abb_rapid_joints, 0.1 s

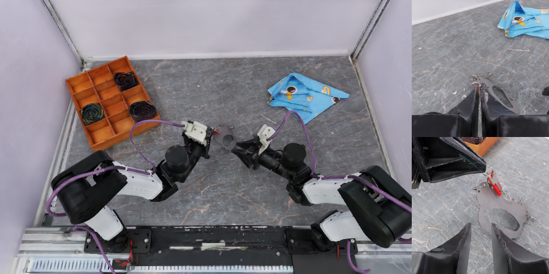R joints 32 80 13 61 -23 -2, 260 -62 124, 57 82 -8, 82 -57 -1, 25. L joints -52 92 25 66 -22 0, 308 22 145, 87 -49 -2, -49 -87 0, 1. Camera -164 2 955, 49 4 -87, 1 -100 -4
T_ROB_R: MoveAbsJ [32.2,79.7,12.7,61.5,-22.6,-2.0], vmax, fine, tool0;
T_ROB_R: g_MoveTo 24.6;
T_ROB_L: MoveAbsJ [-51.6,91.9,25.4,65.7,-22.2,0.3], vmax, fine, tool0;
T_ROB_L: g_MoveTo 1.4;

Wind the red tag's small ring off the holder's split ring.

T_ROB_R: MoveAbsJ [32.2,79.7,12.7,61.4,-22.6,-2.0], vmax, fine, tool0;
T_ROB_R: g_MoveTo 24.5;
T_ROB_L: MoveAbsJ [-51.2,91.0,23.9,68.2,-23.3,0.9], vmax, fine, tool0;
T_ROB_L: g_MoveTo 0.0;
